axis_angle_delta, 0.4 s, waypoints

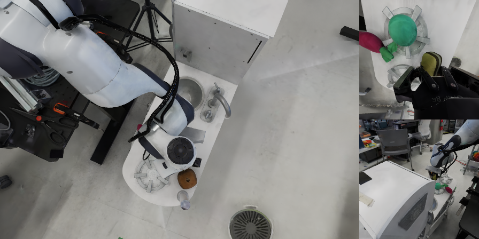R 685 -78 42, 2 0 -100, 97 24 2, 43. Camera 702 -129 1021, -10 19 -98, 89 46 0

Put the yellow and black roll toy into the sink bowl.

position: -1.0 0.2 5.2; rotation: 0.05 0.84 0.53 1.1; gripper: 0.3
